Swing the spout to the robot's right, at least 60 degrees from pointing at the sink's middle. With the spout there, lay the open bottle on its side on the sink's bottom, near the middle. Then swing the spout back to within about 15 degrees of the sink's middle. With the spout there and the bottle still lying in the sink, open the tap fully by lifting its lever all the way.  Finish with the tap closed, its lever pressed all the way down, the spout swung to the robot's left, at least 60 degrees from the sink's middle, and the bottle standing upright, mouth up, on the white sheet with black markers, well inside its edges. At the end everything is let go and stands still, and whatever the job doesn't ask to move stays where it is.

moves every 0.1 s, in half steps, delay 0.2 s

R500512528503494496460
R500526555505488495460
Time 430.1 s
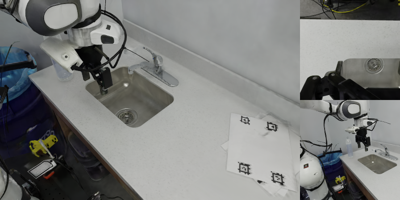C544 R460619382496600502429496570088e383536293

R499538579505482491460
R497538572505482493460
R499540577505480493460
R500538581507478493460
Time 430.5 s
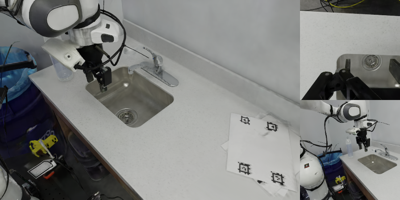C544 R460622388499600504426497567061e385535295

R501540589507478493460
R501532575507482495464
R501534579507480493473
R504532585507478493483
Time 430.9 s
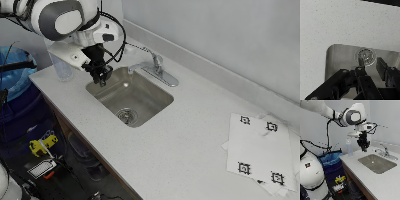C544 R460628399502600506420498560023e390533301

R502534595509476491492
R502526581507480495500
R504528583505480495500
R507530588507480493500
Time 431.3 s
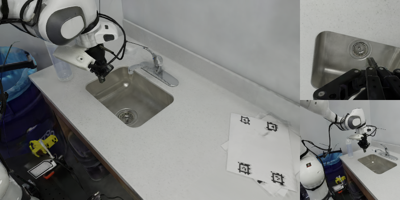C544 R459634410506599510414500552000e394532307

R508534598507478491500
R506530584505480493500
R510530586505480493500
R513530591505478491500
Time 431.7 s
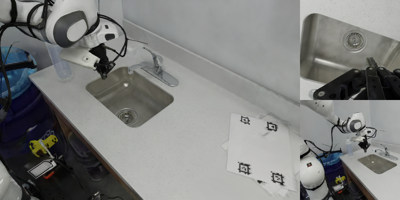C544 R459639421508599514410501544000e399532315

R516532599506478489500
R516528583503480490500
R530524583503484492500
R546518586503486492500
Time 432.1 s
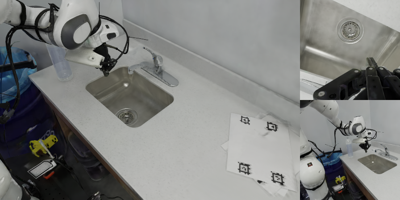C544 R459644432510598518407503536000e404532324

R557514593503488492500
R551510578501490494500
R566508570501492496500
R581504565501494496500
